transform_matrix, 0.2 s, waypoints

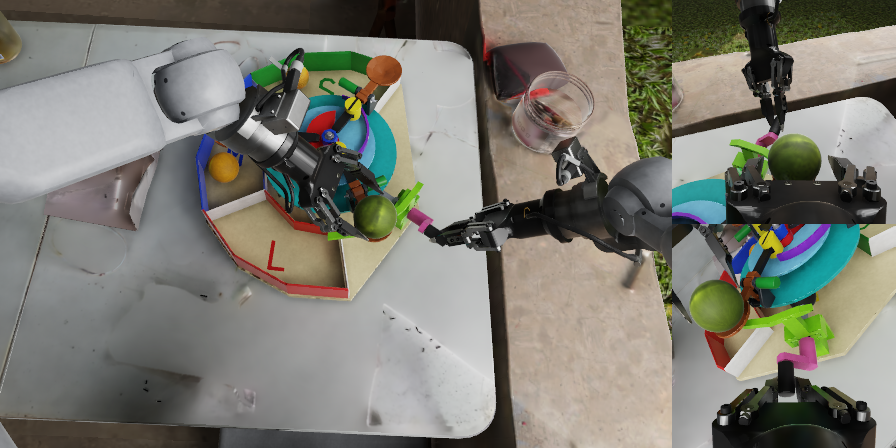R 426 -171 89, 4 75 -66, 72 -49 -50, 18. L 429 -64 164, -19 -68 -71, -96 27 1, 72. Camera 122 -27 896, 37 1 -93, 4 -100 0
right matrix: 0.698 0.715 0.042 0.426 0.453 -0.486 0.747 -0.171 0.555 -0.502 -0.663 0.089; gripper: 0.018
left matrix: -0.182 -0.964 -0.194 0.429 -0.681 0.266 -0.682 -0.064 0.709 0.008 -0.705 0.164; gripper: 0.072

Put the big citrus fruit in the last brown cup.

right matrix: 0.697 0.715 0.042 0.427 0.453 -0.486 0.747 -0.171 0.555 -0.502 -0.663 0.089; gripper: 0.000
left matrix: -0.181 -0.966 -0.187 0.434 -0.682 0.260 -0.683 -0.049 0.708 0.004 -0.706 0.180; gripper: 0.073
